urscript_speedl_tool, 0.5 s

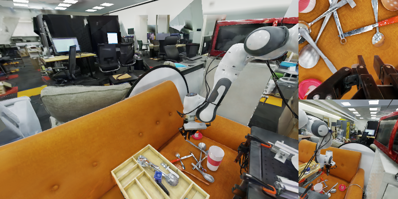R 262 683 635, 2 100 -9, -100 1 -3, 22. Camera 903, -1 49 87, 100 3 0

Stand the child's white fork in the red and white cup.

speedl(in_tool([0.088, 0.082, -0.038, 0.06, -0.07, -0.31]), a=5)
rq_move(193)
